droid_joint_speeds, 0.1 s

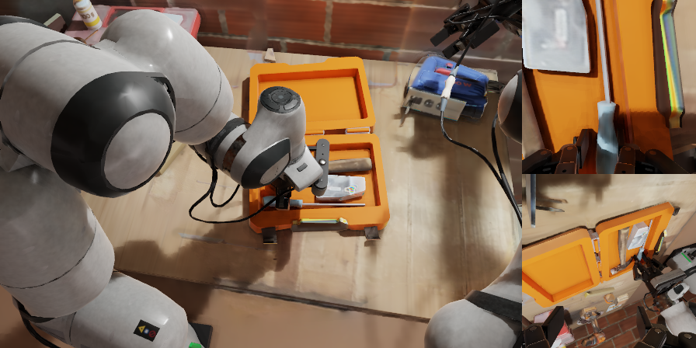R joints -12 54 -3 -49 45 67 83, 651 -233 247, -38 72 -58, -90 -14 41, 79. L joints -16 8 -13 -153 7 160 54, 363 75 29, -1 0 -100, -100 -3 1, 34. Camera -107 -6 915, 51 14 -85, 15 -99 -8

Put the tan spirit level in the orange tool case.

[0.00, 0.00, 0.00, 0.00, 0.00, 0.00, 0.00, 0.11, 0.05, -0.28, -0.09, -0.03, -0.21, -0.23, 0.15, 0.62]
